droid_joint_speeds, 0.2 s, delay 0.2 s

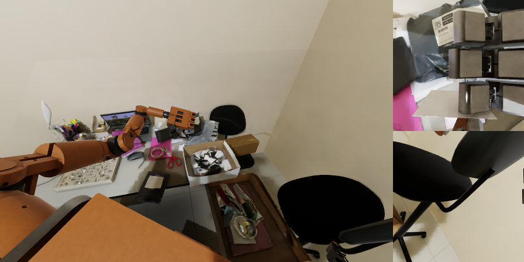R joints 97 -91 -129 -70 -101 121 135, 358 -439 71, 79 -1 -61, 31 87 39, 114, tips -129 -30 147, -226 -162 111, -204 -195 108, -176 -221 95. L joints -141 -75 -126 31 -53 -97 -50, 694 383 132, 20 46 -86, 91 -41 0, 0, tips -138 71 115, -99 69 98, -69 88 99, -47 112 88. Torso joints 550. Base. Head 22 38. Camera 78 20 710, 73 30 -62, 38 -93 -1

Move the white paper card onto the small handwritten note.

[0.00, 0.00, 0.00, 0.00, 0.00, 0.00, 0.00, 0.00, 0.000, 0.000, 0.000, 0.000, 0.000, 0.000, 0.000, 0.000, 0.000, 0.000, 0.000, 0.000, 0.12, -0.06, -0.02, -0.17, -0.04, 0.21, 0.28, 1.00, 0.000, 0.000, 0.000, 0.000, 0.000, 0.000, 0.000, 0.000, 0.000, 0.000, 0.000, 0.000, 0.000, 0.000, 0.000, 0.00, 0.00, 0.00]
